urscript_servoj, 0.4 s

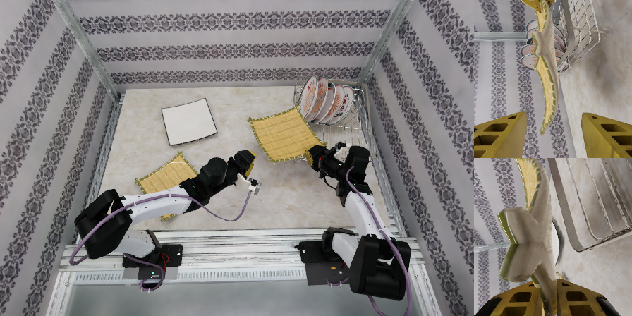R joints -12 58 24 9 -46 73, 306 -241 166, 75 58 -31, -27 -16 -95, 8. L joints -52 81 40 27 -5 87, 262 -43 192, 62 -74 -26, -19 18 -96, 41. Camera -160 5 952, 49 0 -87, -2 -100 -1
servoj([-0.2061, 1.0093, 0.4201, 0.1495, -0.7958, 1.2724]) # right
rq_move(233) # right
servoj([-0.9154, 1.4218, 0.6907, 0.4676, -0.0795, 1.5126]) # left
rq_move(142) # left

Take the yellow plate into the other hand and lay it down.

servoj([-0.2077, 0.9805, 0.4076, 0.1940, -0.8457, 1.2546]) # right
rq_move(255) # right
rq_move(141) # left
